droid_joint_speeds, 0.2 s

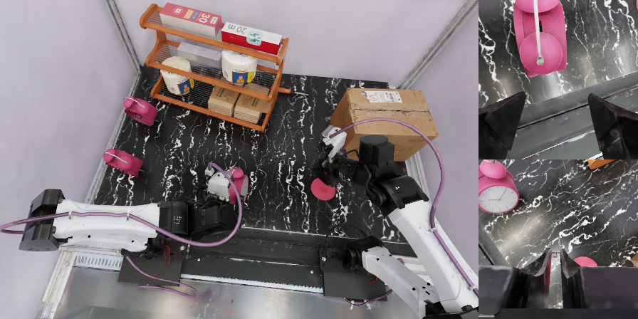R joints 20 51 45 -33 -27 -18, 224 -153 199, 51 65 -56, 78 -62 -2, 10. L joints -81 55 33 -33 -36 -58, 112 85 115, 66 -37 -66, -29 -93 23, 85. Camera -114 46 882, 45 2 -89, 7 -100 1

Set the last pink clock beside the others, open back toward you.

[0.28, -0.10, -0.35, 0.66, -0.27, 0.16, 1.00, -0.05, 0.29, -0.23, 0.40, -0.20, -0.08, 0.04]
